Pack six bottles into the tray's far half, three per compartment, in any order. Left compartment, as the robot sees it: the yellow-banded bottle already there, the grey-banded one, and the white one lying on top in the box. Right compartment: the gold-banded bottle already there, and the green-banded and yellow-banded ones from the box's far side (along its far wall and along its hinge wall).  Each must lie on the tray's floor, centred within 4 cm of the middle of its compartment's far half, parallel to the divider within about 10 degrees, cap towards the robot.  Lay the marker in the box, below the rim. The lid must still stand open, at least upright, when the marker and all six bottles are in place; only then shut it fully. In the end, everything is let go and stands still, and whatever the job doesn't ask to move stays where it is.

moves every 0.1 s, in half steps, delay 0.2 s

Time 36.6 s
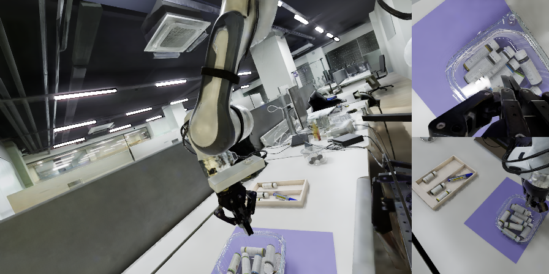C504 R499575354504599485405500469000e575432323

R531482451493510496500
R535486474497506495500
R535488483497504495500
R533490485497502495500
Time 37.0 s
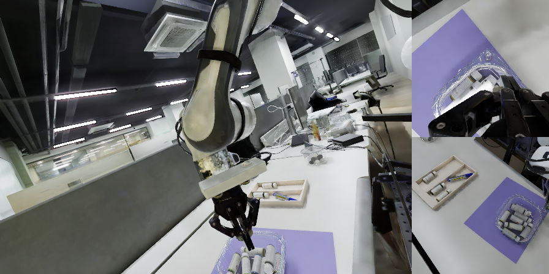C504 R497573341502598481403498476000e578431319

R533490485497502495500
R528490487
R520490491
R511492495
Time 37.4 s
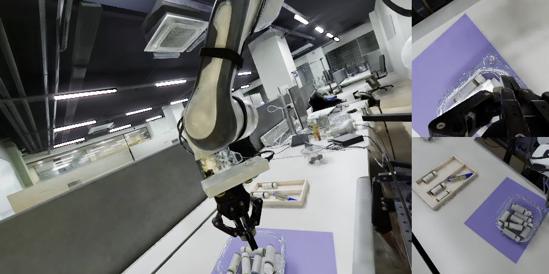C504 R499573340503598480403499477000e579430318

R503496497
hold
R496504499
R496506501
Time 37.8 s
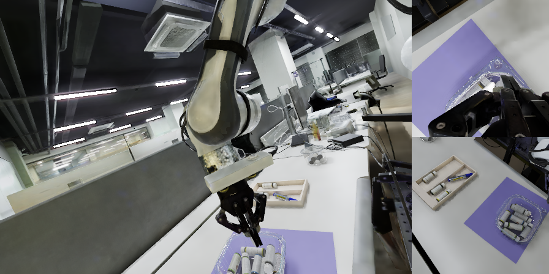C504 R502571340504598479403499478000e582429317

R496506501
R496506501
R496506501
R496506501
R496506501
R496504501
R495504503
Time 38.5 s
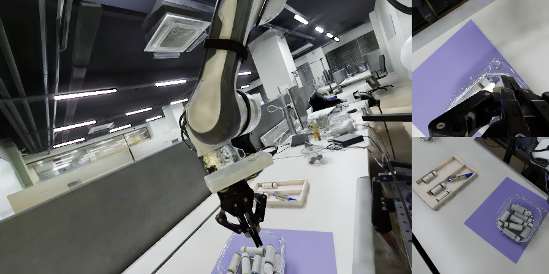C504 R502571339504598479403499478000e582429317

R495502503
R493500504
R493498504
R493498504
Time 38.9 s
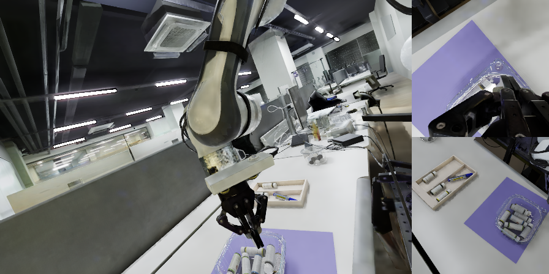C504 R502572339505598479403500478000e581429317

R497500503
hold
hold
hold
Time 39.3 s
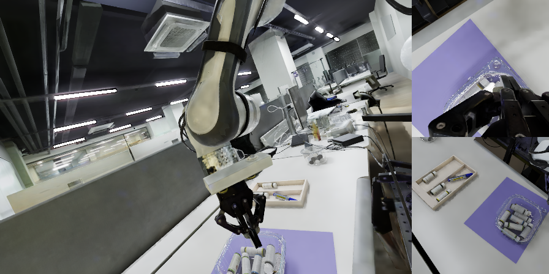C504 R501572339504598479403500478000e580430317

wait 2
R504516483
R507532465
R511554439
R518570419
R522580418
R522584424
R517584452
